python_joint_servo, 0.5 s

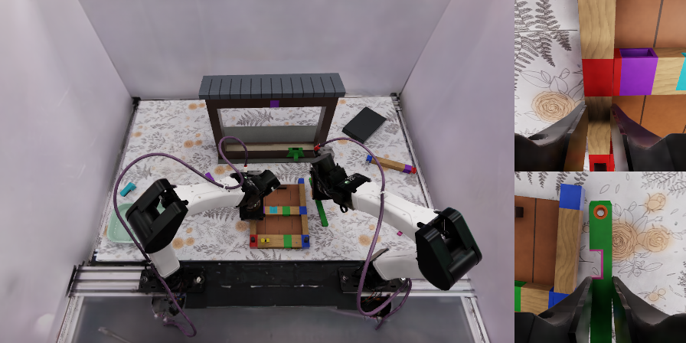R joints 34 76 43 -22 13 24, 270 -154 75, 59 12 -80, 12 -99 -7, 18. L joints -53 99 61 -41 -11 -51, 195 58 27, 26 -3 -96, -1 -100 3, 20. Camera -179 23 949, 51 2 -86, 0 -100 -2
right.servo_j([0.591, 1.324, 0.753, -0.382, 0.228, 0.424])
right.gripper.move(0.018)
left.servo_j([-0.925, 1.726, 1.061, -0.716, -0.191, -0.893])
left.gripper.move(0.020)

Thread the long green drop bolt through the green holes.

right.servo_j([1.308, 1.356, 0.934, -1.026, 0.554, 1.309])
right.gripper.move(0.000)
left.servo_j([-0.918, 1.733, 1.047, -0.737, -0.202, -0.877])
left.gripper.move(0.000)
